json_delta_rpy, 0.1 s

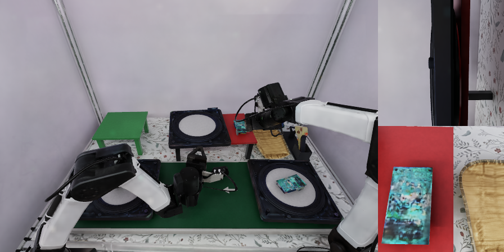R 436 -255 191, 69 6 -72, 9 -100 0, 79. L 313 -21 137, 98 -20 1, 1 2 -100, 64. Camera -200 -4 667, 80 3 -60, 2 -100 -2

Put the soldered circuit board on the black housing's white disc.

{"right": {"position": {"x": 0.5, "y": 5.2, "z": -1.5}}, "left": {"grip": 0.73}}
